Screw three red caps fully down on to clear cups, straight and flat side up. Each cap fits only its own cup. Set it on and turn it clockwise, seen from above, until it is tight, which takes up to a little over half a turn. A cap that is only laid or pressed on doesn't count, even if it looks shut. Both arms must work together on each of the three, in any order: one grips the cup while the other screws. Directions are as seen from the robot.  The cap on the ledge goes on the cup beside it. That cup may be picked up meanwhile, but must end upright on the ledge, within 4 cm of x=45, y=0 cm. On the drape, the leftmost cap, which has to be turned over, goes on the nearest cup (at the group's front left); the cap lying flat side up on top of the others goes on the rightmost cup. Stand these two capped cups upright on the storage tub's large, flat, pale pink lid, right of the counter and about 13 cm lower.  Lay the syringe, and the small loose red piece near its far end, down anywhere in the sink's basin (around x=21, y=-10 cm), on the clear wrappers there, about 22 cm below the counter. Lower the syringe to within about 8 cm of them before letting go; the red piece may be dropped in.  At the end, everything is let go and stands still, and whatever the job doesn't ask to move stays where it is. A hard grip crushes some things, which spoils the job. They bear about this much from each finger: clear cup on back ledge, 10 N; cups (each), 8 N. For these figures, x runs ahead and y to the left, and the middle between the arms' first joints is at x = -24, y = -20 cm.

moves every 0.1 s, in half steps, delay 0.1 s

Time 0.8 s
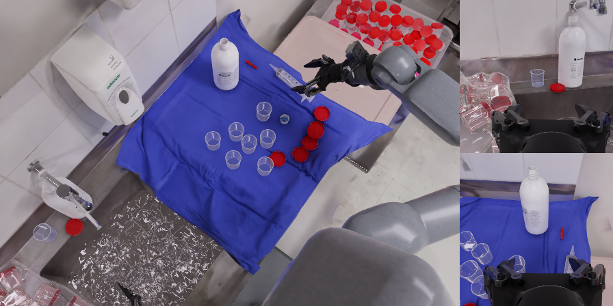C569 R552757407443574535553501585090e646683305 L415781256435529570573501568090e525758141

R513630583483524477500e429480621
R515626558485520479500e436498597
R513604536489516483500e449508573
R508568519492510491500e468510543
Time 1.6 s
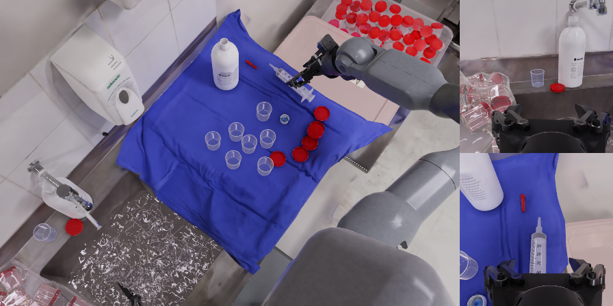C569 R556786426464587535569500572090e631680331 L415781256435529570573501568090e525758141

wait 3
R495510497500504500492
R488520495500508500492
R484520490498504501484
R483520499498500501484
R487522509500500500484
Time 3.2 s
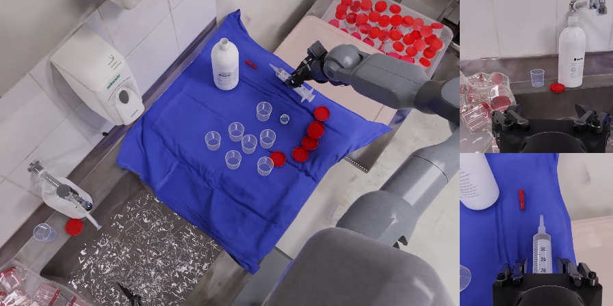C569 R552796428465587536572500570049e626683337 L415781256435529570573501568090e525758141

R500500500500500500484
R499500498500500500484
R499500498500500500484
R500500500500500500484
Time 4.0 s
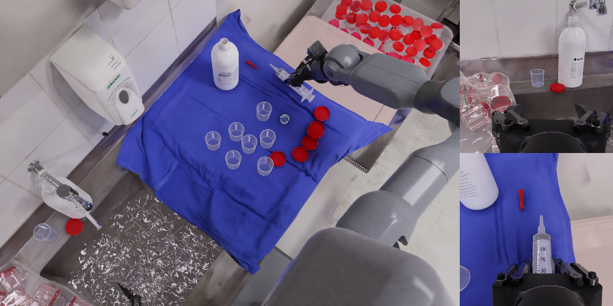C569 R552796428466587536572500570031e626683337 L415781256435529570573501568090e525758141

R500466503
R501468504
R500468503
R501468502e502478493
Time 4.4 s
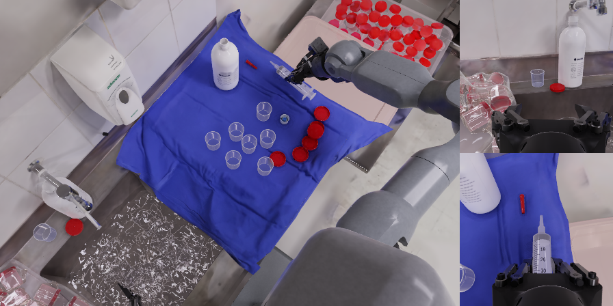C569 R552791428466587536572500570031e627681335 L415781256435529570573501568090e525758141

R500464503e500476494
R504472502
R503486500
R500494500
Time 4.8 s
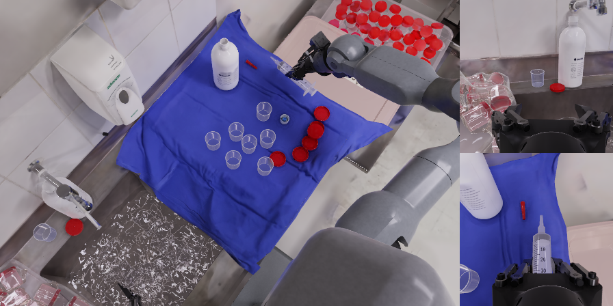C569 R552785428466587536572499570031e628678334 L415781256435529570573501568090e525758141

hold
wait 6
R488496486498498504490e503498497
R455488454495494510490e511498488
R418476410493488516490e519498479
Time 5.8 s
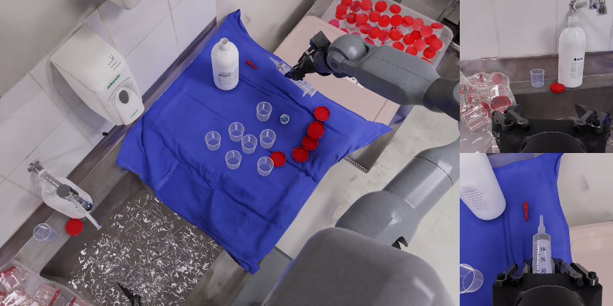C569 R549784425463586534571502571031e628678333 L415781256435529570573501568090e525758141

R386464369491482523490e527500469
R376452343486480527490e531502463
R380444332486478527490e532508460
R396442339488480526490e532512460
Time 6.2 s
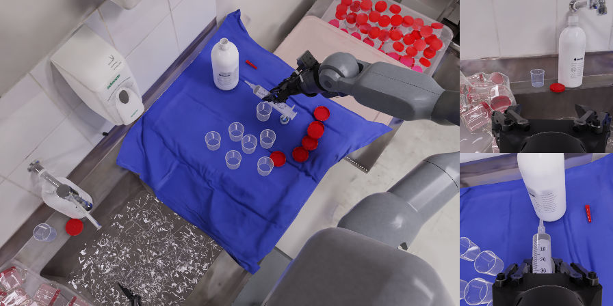C569 R527777398446582521560519578031e633678328 L415781256435529570573501568090e525758141

R420450363490484522490e525512468
R451466415496490514490e516508479
R480484470500496506490e508504491
R496496498
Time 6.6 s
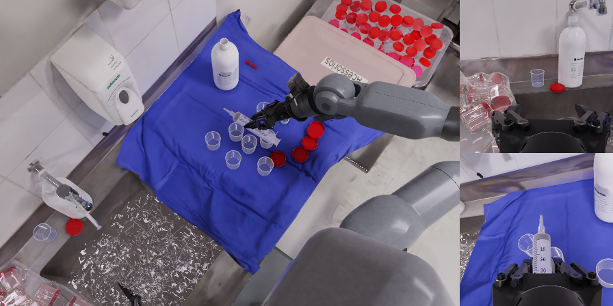C569 R513769374435575510549531582031e637680322 L415781256435529570573501568090e525758141

hold
hold
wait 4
R493504495e498504504
R472510482498496501490e489512518
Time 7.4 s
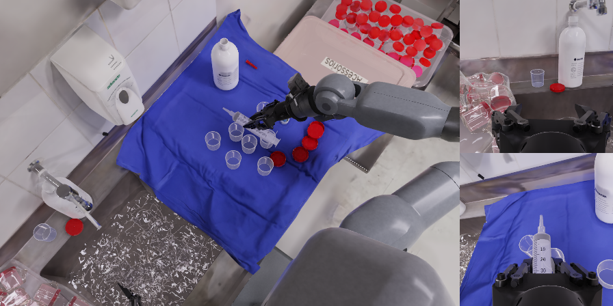C569 R513769374435575511549531582031e637680323 L415781256435529570573501568090e525758141

R441518461495490504490e477524538
R410526440494484505490e460536558
R386530419494478505490e445544574
R368530397495472507490e425548585
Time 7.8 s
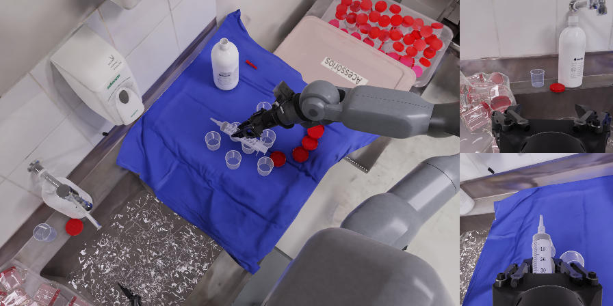C569 R501773366433575504543534584031e631685331 L415781256435529570573501568090e525758141

R357528375495468507490e406546590
R357528357497464503490e385542593
R364526340500460500490e367534590
R376522330503458500490e352520582
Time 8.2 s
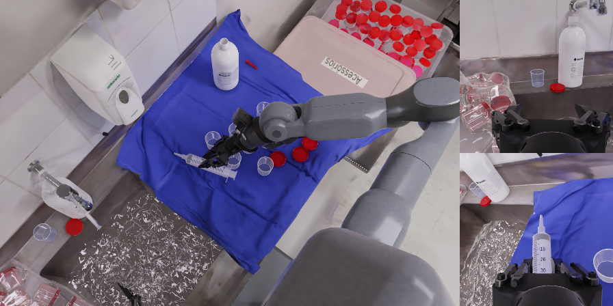C569 R475780343433573488524536590031e612693347 L415781256435529570573501568090e525758141

R390516328509458498490e338504569
R411516331513458497490e331492555
R432518337517456496490e330480538
R455522355522458495490e334468521
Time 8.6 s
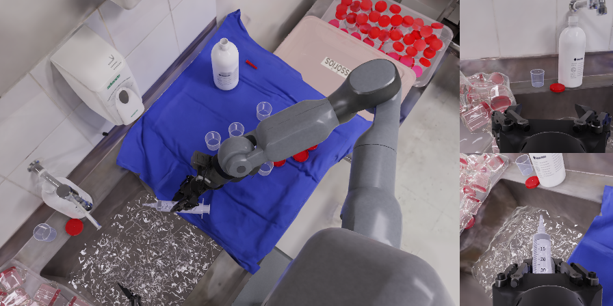C569 R456785312440577476499529596031e582694360 L415781256435529570573501568090e525758141

R470522376523460496490e341458504
R485524397525464495490e355452490
R493524421526470496490e370452480
R498520436524474498490e389454474
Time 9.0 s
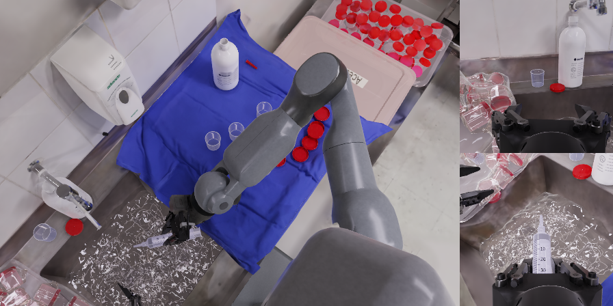C569 R450790290449583476476513596031e553686361 L415781256435529570573501568090e525758141

R504518455521478497490e411460473
R502512469514484498490e436470478
R501508483510490499490e464482486
R499502493e484492493
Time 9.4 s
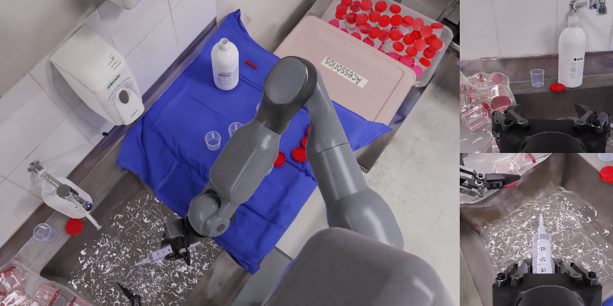C569 R451794283454587481464501593031e537680357 L415781256435529570573501568090e525758141

R502500496
hold
hold
hold
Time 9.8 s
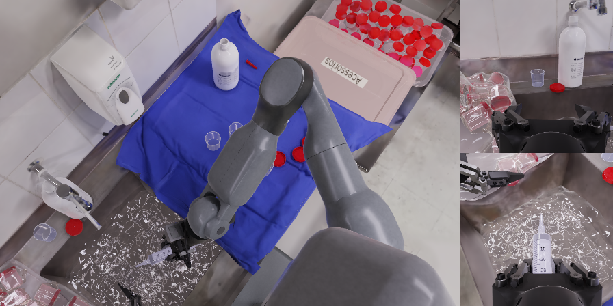C569 R451794282454587482462500593031e535680356 L415781256435529570573501568090e525758141

hold
R492508499e497508500
R472536498497496503490e482532497
R452572493497490503490e465562493
R448610492498486501490e453590485
R453638482498484501490e449612478
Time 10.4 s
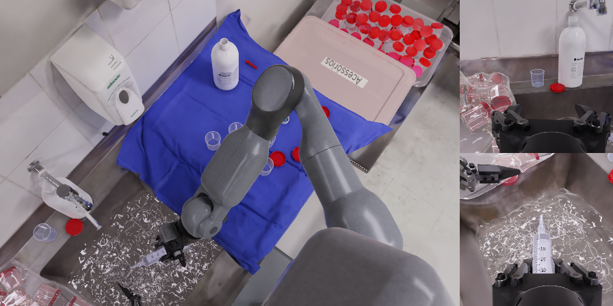C569 R444804282453586479457499590031e531687355 L415781256435529570573501568090e525758141

R469658473499482498490e454624468
R489664465499480496490e462624462
R504650462499482496490e472614458
R514622464500484494490e484592463
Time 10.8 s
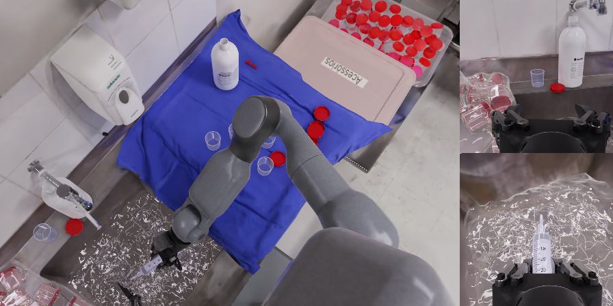C569 R438833278456586473445498583031e523709349 L415781256435529570573501568090e525758141

R515578474499490496490e491560474
R505532488e495526488
R502510496
R503504497
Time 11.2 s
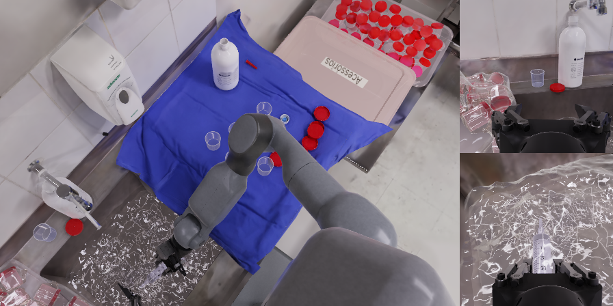C569 R440846274459586470440499580031e521719345 L415781256435529570573501568090e525758141

R503502497
R502502496
R502502496
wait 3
R502500499499500498536
R500500500500500500536
R497500503502500499527
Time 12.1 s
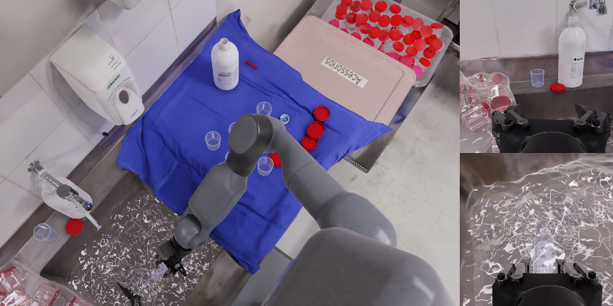C569 R440847273460586469440500580047e521720345 L415781256435529570573501568090e525758141

R498500501502500499509
hold
hold
hold
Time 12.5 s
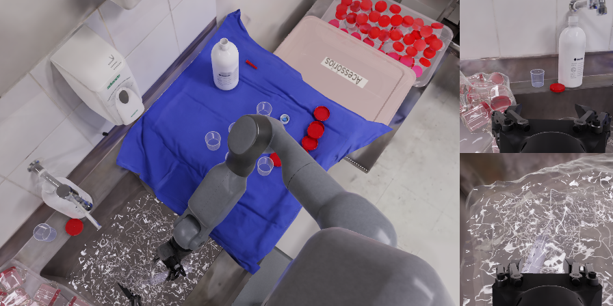C569 R440847273460587470439500580065e521720345 L415781256435529570573501568090e525758141

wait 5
R501490507501498504500e505490506
R501460523505494509500e514466522
R507422542510490518500e527432538
R512386551514486525500e543402550
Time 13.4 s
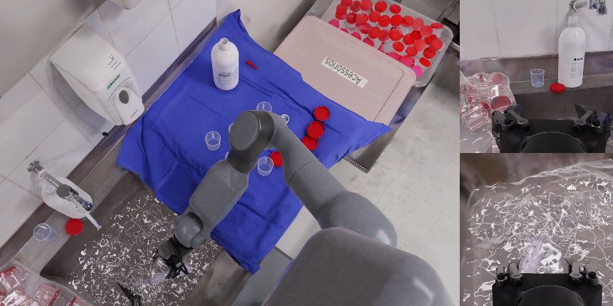C569 R440841276457586471437495578065e523715347 L415781256435529570573501568090e525758141

R526362546513484528500e560386552
R533346532509484529500e573382546
R539346514506486529500e579390537
R537358500502490527500e577406526
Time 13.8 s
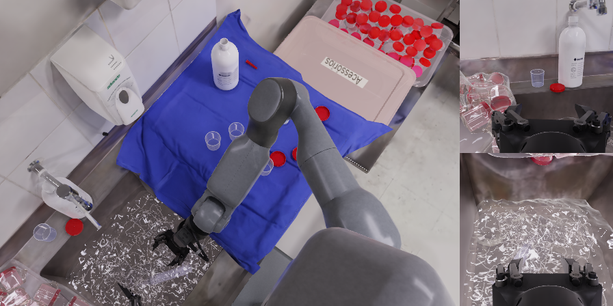C569 R445814283444578472432476569065e533694356 L415781256435529570573501568090e525758141

R534384487500492521500e567430517
R523426491499496514500e545458509
R510468494500498506500e521482503
R504494499
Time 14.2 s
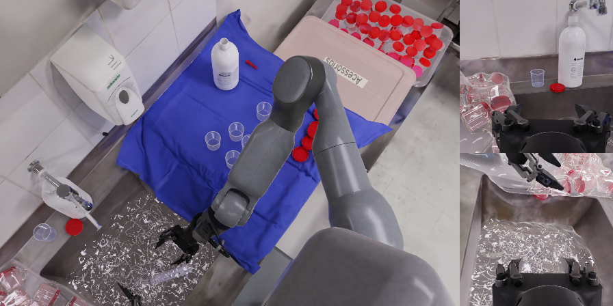C569 R451794281436571470432466565065e544682359 L415781256435529570573501568090e525758141

hold
hold
hold
L500496513502502499500e487504500
L503488547507510496500e453514498
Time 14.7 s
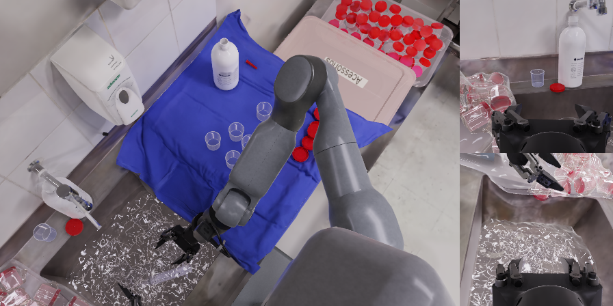C569 R451794281436571470432466565065e545681359 L415781256435529570573501568090e523758141

L507478589513520494500e407524498
L511476614513528494500e365526499
L513480623509532492500e334514502
L510492613499532490500e315496505
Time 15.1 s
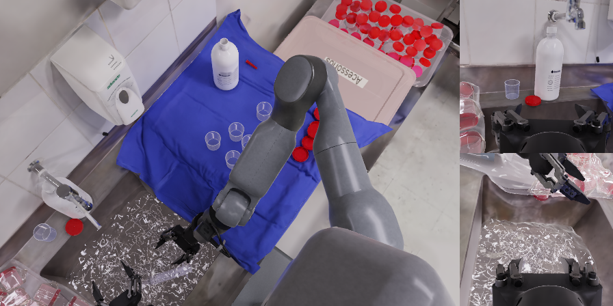C569 R451794281436570470432466565065e545681359 L417776275448525582583491556090e503761140

L497506586491530492500e311470506
L477520554484524493500e321444503
L453532519475514495500e341424502
L434532491473506496500e370416498
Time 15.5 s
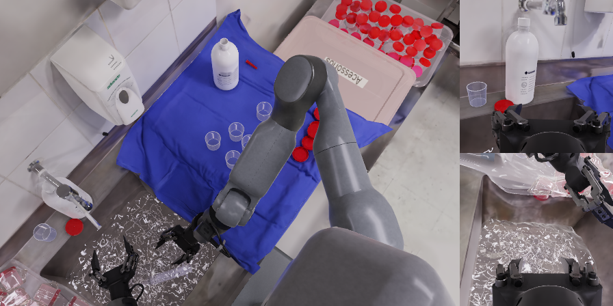C569 R451794281436570470432466565065e545681359 L415778290467535588591487540090e467754141

L426526471475500498500e403418494
L429520463479496500500e433432492
L454512474487496500500e464456494
L481508487e487482498
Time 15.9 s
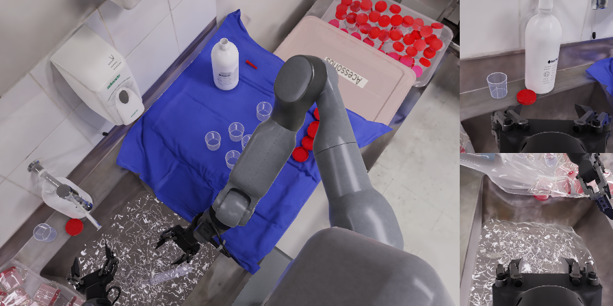C569 R451794281436570470432466565065e545681359 L402782286467549581591492542090e448740140

L497504497
hold
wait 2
L501502502e497498500
L503500510500502497500e491496505
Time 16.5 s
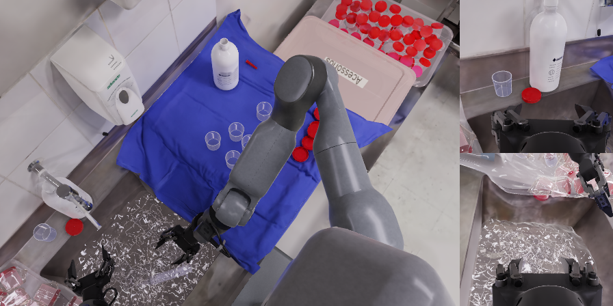C569 R451794281436570470432466565065e545681359 L401783285467550580590492542090e446738140

L507498520502504496500e482492513
L509494529500504494500e473488521
L513494536501504492500e465484527
L511492541499504490500e456478532
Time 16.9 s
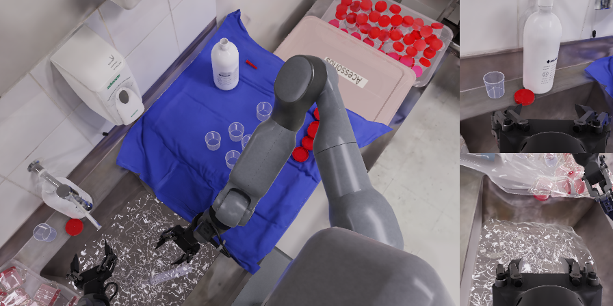C569 R451794281436570470432466565065e545681359 L403782290471551581591488540090e442736143

L508494538497504490500e453470535
L504494536494504492500e450462537
L498496531492504494500e450454537
L491494523492502494500e452446536
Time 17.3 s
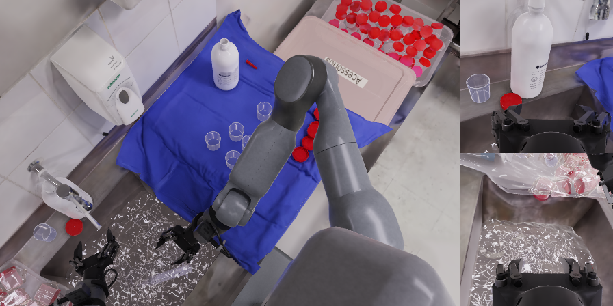C569 R451794281436570470432466565065e545681359 L405781297478555581591482538090e432729150

L480494514489500493500e455438533
L469494503486496496500e458432531
L458494494486494499500e462428527
L453492485486492499500e470426520
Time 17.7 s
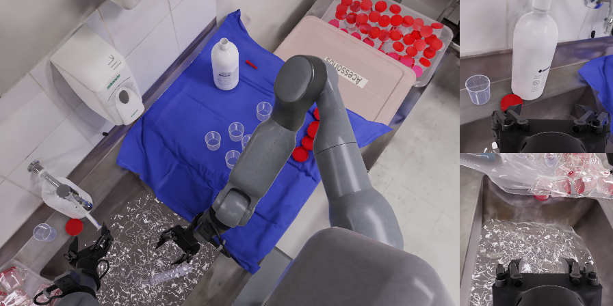C569 R451794281436570470432466565065e545681359 L402780300480562576589480540090e423716157

L442488476486488499500e476426515
L436484471487488500500e482428510
L435484466487486500500e488434508
L436482462490486501500e493440504
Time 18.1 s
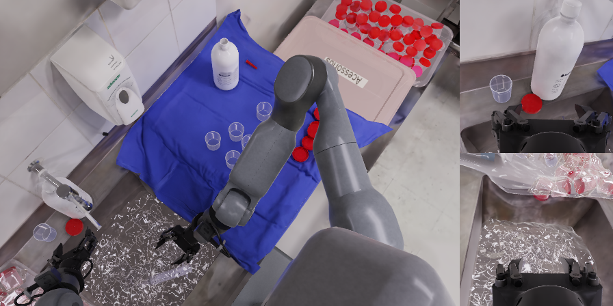C569 R451794281436570470432466565065e545681359 L391777295476570567585483549090e419702160

L445482466493488501500e496446501
L451484468493488501500e497456500
L464486476494490502500e500470500
L478492487496494501500e500482500
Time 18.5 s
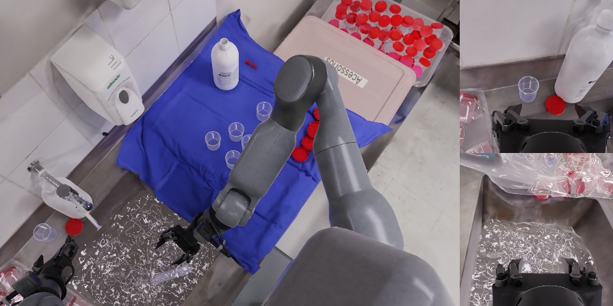C569 R451794281436570470432466565065e545681359 L381774288470573561581486557090e418692160

L493498495e500494500
hold
hold
hold
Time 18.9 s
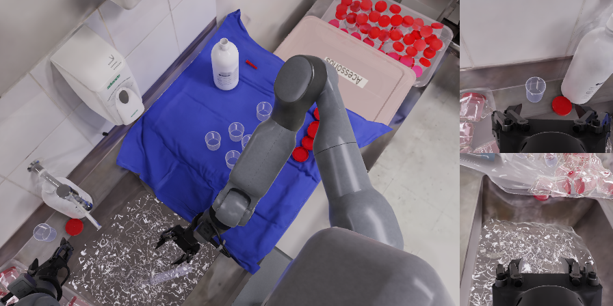C569 R451794281436570470432466565065e545681359 L379774287468574559579487559090e417690161

hold
L504508507500500497500e496498511
L508530519494500492500e485486541
L506554529485496489500e477468580
L493560535480492488500e475448613
L468552527476488494500e484434629
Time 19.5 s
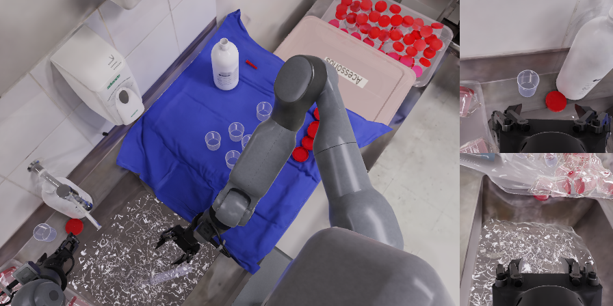C569 R451794281436570470432466565065e545681359 L382781292474580554577484562090e415686172

L439530518475484505500e498426630
L420504511479484513500e511428617
L420484505485486513500e518440592
L438478501491488511500e515460555
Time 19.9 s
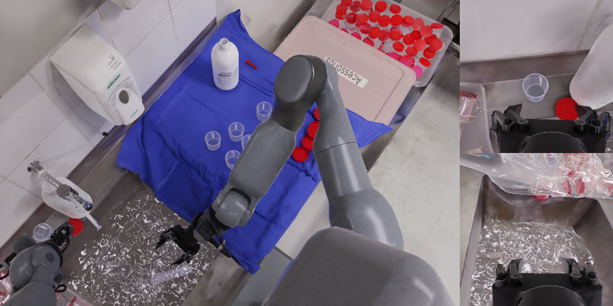C569 R451794281436570470432466565065e545681359 L372786297468587538571495571090e414673196

L467488499495494507500e507484520
L489498496
L496502495
hold
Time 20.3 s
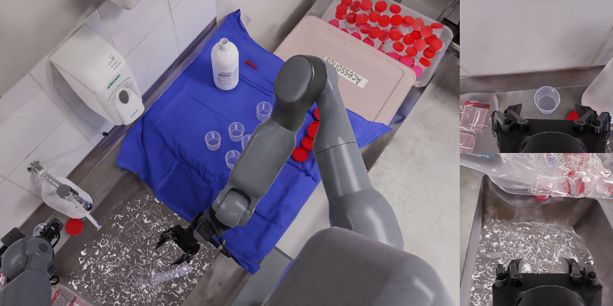C569 R451794281436570470432466565065e545681359 L367784297463587534568500573090e416668202

hold
hold
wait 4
L495514507500500500473
L490528513500500500473
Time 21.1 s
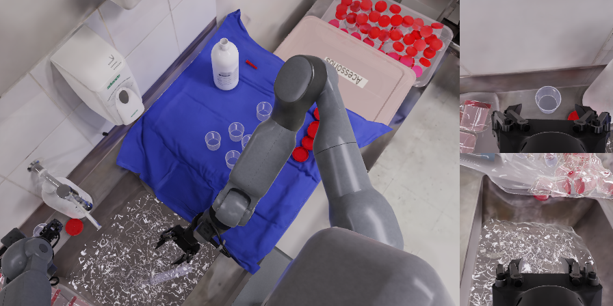C569 R451794281436570470432466565065e545681359 L366785297463587534568500573086e416669203

L496522514500502500481
L495518512501500502495
L489518512
L493520511
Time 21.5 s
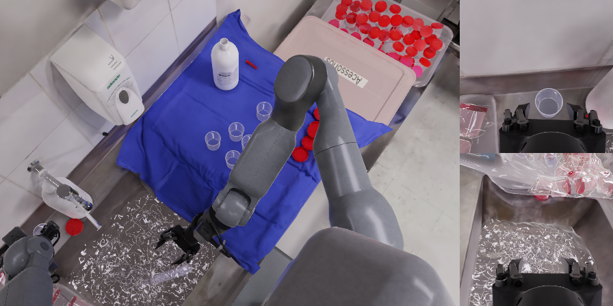C569 R451794281436570470432466565065e545681359 L364789298463586534568500573063e415672206

L493514511
L495510510
L498512510e503502519
L496510511e504500520
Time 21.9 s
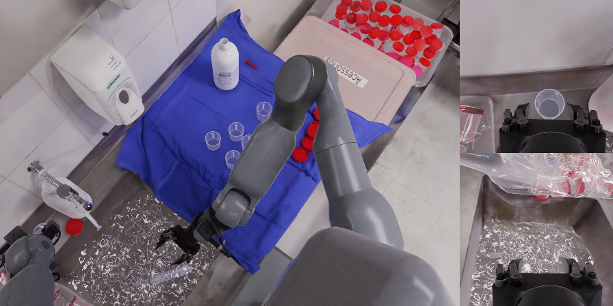C569 R451794281436570470432466565065e545681359 L363793300463586534568500574063e415675208

L497508505
L495504504
L500506506
L501504504
